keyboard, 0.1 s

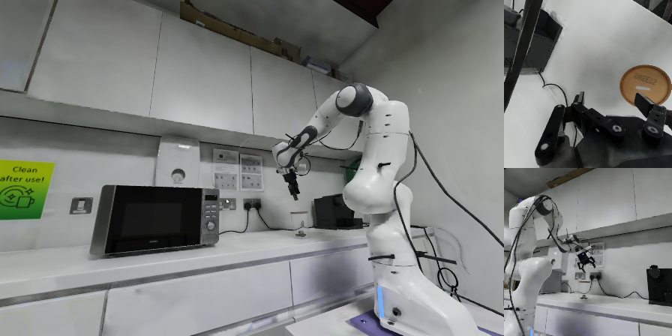R 278 -88 1061, 35 86 37, -37 49 -79, 88. Camera 134, 1 -25 97, 100 3 0

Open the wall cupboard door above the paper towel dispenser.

> a5 r13 w8 i2 q4 l6
